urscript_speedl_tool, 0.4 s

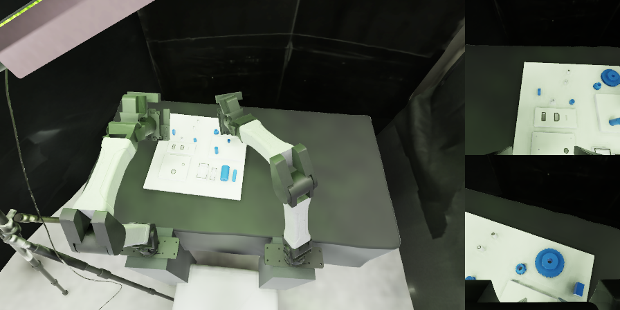R -9 825 622, -18 68 71, 97 1 23, 36. L -255 725 523, 7 69 72, 100 -1 -8, 74. Camera 932, 1 86 52, 100 -1 0

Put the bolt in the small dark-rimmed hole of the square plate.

speedl(in_tool([-0.006, -0.001, 0.003, 0.00, -0.01, 0.00]), a=5) # right
rq_move(131) # right
speedl(in_tool([0.000, 0.000, 0.000, 0.00, 0.00, 0.00]), a=5) # left
rq_move(0) # left
